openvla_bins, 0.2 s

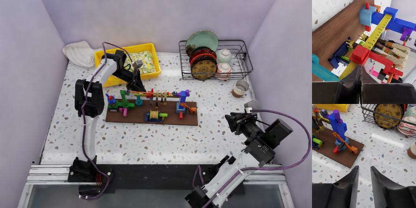R 303 44 803, -38 -66 64, 91 -37 16, 20. L -60 -67 1002, 84 40 36, 52 -38 -76, 0. Camera 966, 1 -49 -87

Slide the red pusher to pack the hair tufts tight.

128 128 128 129 128 128 58 128 128 128 128 128 128 0
